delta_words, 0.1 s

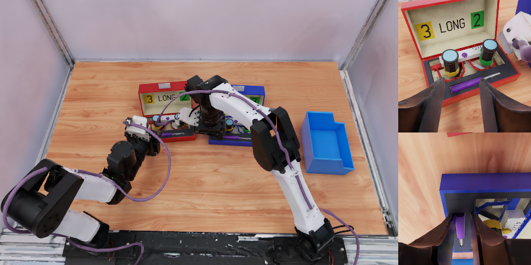R 54 903 555, -1 100 3, 8 -3 100, 20. L -166 829 523, 29 12 95, 96 -2 -29, 42. Camera 942, -2 85 53, 100 2 0

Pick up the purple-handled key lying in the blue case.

R right 3 up 1 near 8 tipnear 1 tipright 1 close 8 L right 0 tipaway 0 close 1
